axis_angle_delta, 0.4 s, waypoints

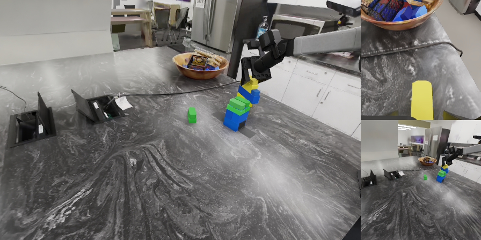R 471 -298 106, 55 -49 -68, -66 -76 1, 72. Camera 298 563 454, 43 -69 -58, -83 -56 5

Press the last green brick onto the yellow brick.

position: -0.7 2.4 7.6; rotation: -0.06 -0.20 -0.98 0.4; gripper: 7.4
